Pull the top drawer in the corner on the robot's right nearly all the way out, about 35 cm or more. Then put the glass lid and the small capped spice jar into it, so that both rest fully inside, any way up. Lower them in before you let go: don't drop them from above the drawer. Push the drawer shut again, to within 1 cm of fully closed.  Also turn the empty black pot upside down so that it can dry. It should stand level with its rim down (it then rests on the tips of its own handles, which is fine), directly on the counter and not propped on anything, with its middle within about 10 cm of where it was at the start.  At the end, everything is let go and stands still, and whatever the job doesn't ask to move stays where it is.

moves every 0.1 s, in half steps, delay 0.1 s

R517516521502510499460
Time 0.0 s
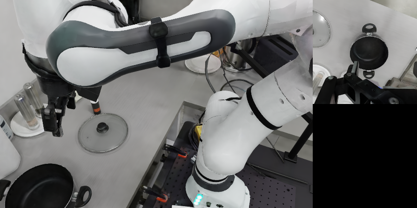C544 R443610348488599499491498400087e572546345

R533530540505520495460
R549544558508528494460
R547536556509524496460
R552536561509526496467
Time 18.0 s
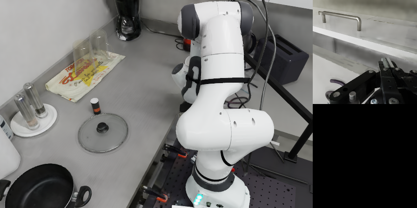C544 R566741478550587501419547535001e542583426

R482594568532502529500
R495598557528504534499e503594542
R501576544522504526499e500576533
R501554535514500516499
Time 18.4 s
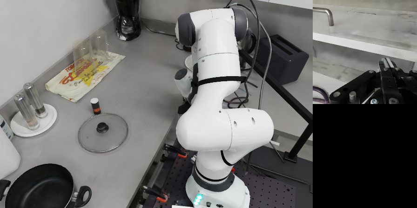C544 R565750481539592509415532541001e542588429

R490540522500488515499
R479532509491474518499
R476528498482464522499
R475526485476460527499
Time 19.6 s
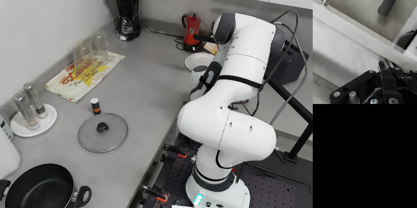C544 R559754473509599486401507487001e573592425

R474518450467462524499
R475518454469462525499
R476522458469462525499
R477524461469464525499
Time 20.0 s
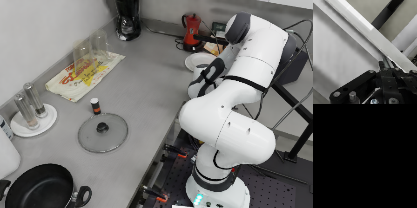C544 R556753465501596470406491466000e580594422

R479526463469464523499
R480528466469464523499e507556514
R481528464469464525499
R481528462469466525499
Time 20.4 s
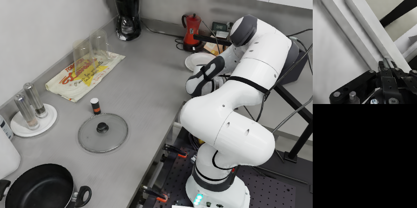C544 R553752459498590456417474451000e583598422

R480530459470466527499
R479530455472468530499
R478532451472470534499
R477532444472474536499
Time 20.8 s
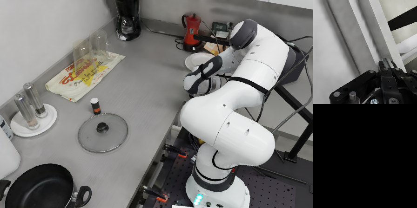C544 R550752452495581441436452440000e585604423

R476534440473476538499
R476536436473478540499
R474536433476480543499
R473536429476484545499
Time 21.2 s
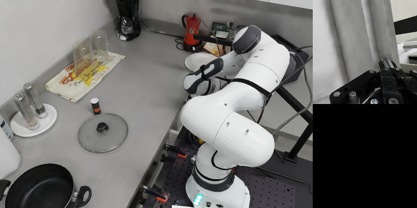C544 R547752444489572432454435439000e588610422

R474536427478486546499e520572495
R472536424478488546499e518572494
R472534424478486546499
R472532424478486546499
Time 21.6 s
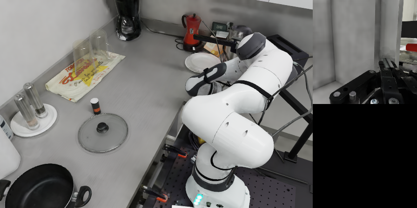C544 R542753433478559423481420443000e592617420

R475528429478488544499
R477528438482490539499
R481526447483494533499
R487528463489496520499
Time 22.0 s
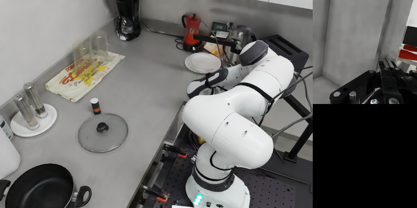C544 R539753424472548417503414450000e594623419

R489528470490498516499e488538505
R490526475491498512499e485532510
R492526475491498510499
R494530474492496508499
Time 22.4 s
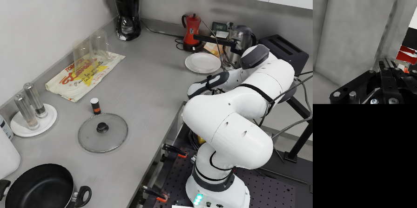C544 R537752422470543415511413452000e595625418

R495530472492496508499
R494532469490496508499
R496530470490496508499
R496532474491498504499e475528516
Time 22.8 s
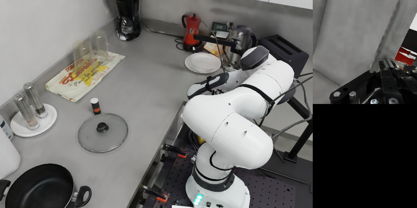C544 R536752419469539414519413454000e594627418

R499532479492500500499e475522516
R502532484493500496499
R504532486495498495499
R505532489496498493499
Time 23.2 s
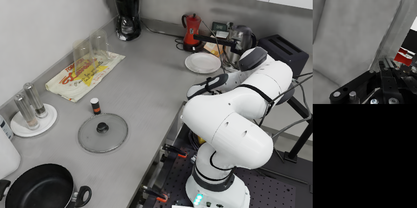C544 R536752418468537413521413455000e593628419

R504532491496500493499
R504530491498500493499
R504526493
R502522494
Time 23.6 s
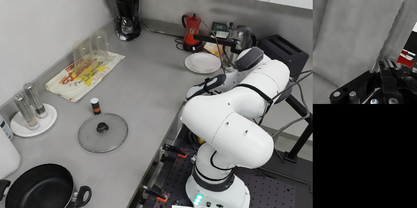C544 R536753417469536412519412457000e592628420

R501518496
R501514498
R500514500
R500514500
R503514530511508490499
R503512561521518483499
R503512567524518481499
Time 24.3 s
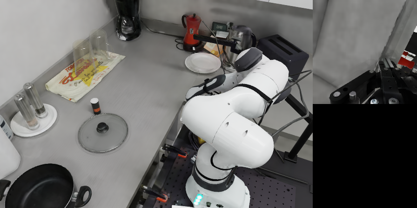C544 R536754418469537412517411457000e592628420

R505510592531524475499
R507502601534528472499
R506488580527522476499
R506474580527524476499e508424494
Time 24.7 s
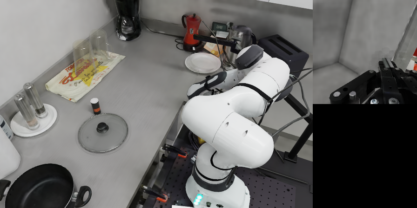C544 R536758431464552423502418443000e592624420

R505468584530526473499e504414493
R503466569525522476499
R493438566521518468514
R480414569517518459508
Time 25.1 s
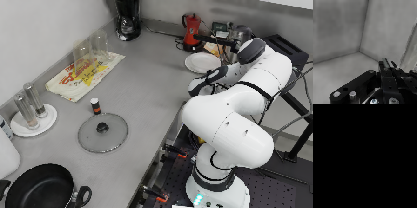C544 R536756442462564433487425435004e591616421

R458380559510514453519
R445354543504508447511
R428346514498508446528
R418348489496508443519
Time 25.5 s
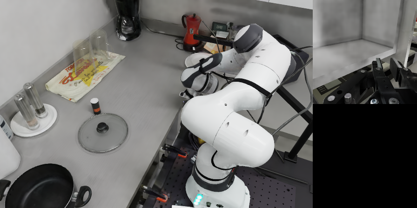C544 R525739451474573437466432435027e582601423

R425376464497512450533e402358489
R437402450499514456526e416378480
R446424446501516463517
R468446458503514472508
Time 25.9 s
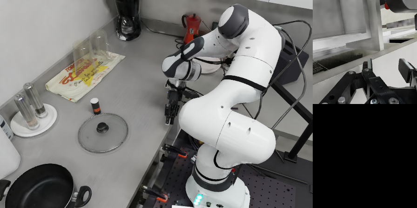C544 R512726446485575435452437439056e571588424

R460456471508516471512
R447460480511520468512
R436462483511520466509
R425464495515520460505
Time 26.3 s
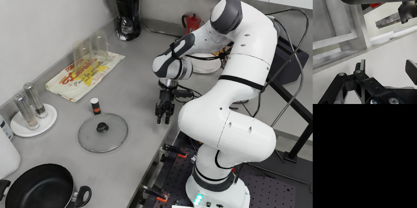C544 R504723442490576436440444443068e563582423

R420468506516520455505
R439474513516516461500
R439480527517516459500e405472492
R441488542518518455500
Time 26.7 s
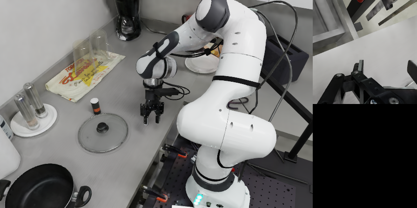C544 R491720440500580440427459445073e551579424

R456490542516516463500
R446488540516516463505
R438488538515516460505
R447488536514516464500
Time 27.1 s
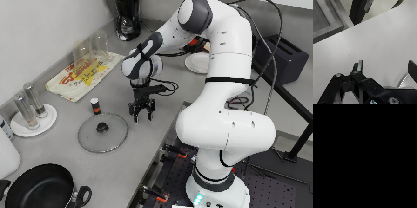C544 R481720445511583446417478449078e537580424

R435492526517516467500
R429496519518516472500
R422498513519518474500
R443498512516514479500
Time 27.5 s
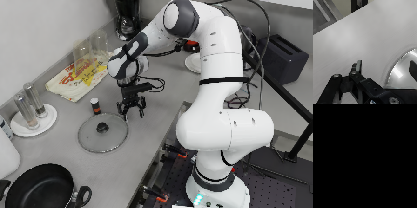C544 R468720445517585451411492454077e527581423

R441494503518512486500e455496484
R439492494520512493500e462486480
R429490486524514496500
R441486487521512499500
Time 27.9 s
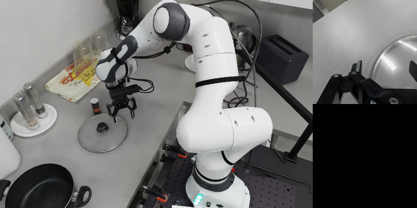C544 R457720443517588456409497458077e520581421

R439476490525514500500
R435468495526518503500
R430460498530520506500
R445460498526516505500
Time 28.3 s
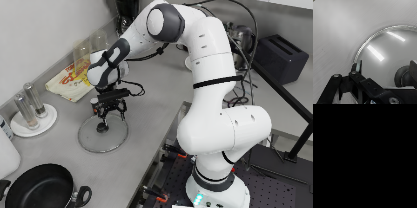C544 R447719442513592463407498463077e516580419

R453458504522516504500
R464460511520514501500
R471462517518514503500
R475466518516514502500
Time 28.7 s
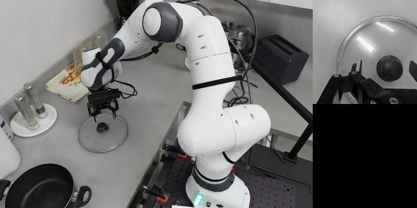C544 R438715442508595470405499469077e514577416

R481468518516512500500
R483472516515510500500
R485474517513510499500
R487476517513508499500
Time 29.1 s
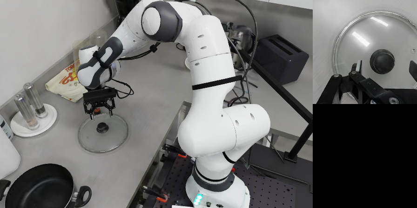C544 R435713443506596473404499472077e513576414

R489476520513508499500
R487478519513508499500
R491478518513508499500
R496482515511506499500
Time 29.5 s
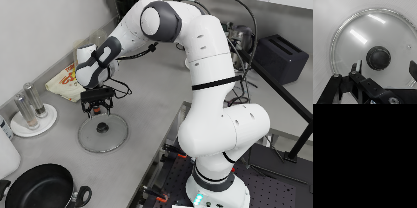C544 R433712444505597475403499474077e512576414

R500484515511504499500
R502484515509504498500
R503486513509504498500
R505486514509504498500
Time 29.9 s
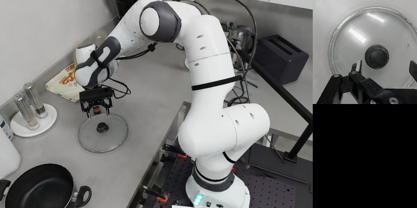C544 R432711444505597476403499475077e512575413

R503486511506502500500
R505490505
R504496499
R505500495
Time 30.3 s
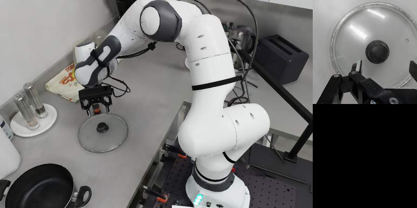C544 R432709446505598479403500476077e512574413

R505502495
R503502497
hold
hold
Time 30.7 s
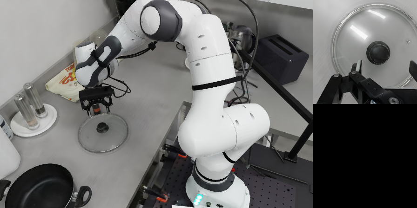C544 R433710446505598479403500476077e512574413

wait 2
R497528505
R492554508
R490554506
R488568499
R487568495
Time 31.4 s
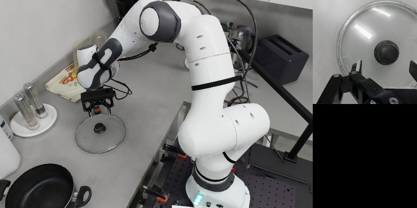C544 R434715446505598479403500476077e512576414

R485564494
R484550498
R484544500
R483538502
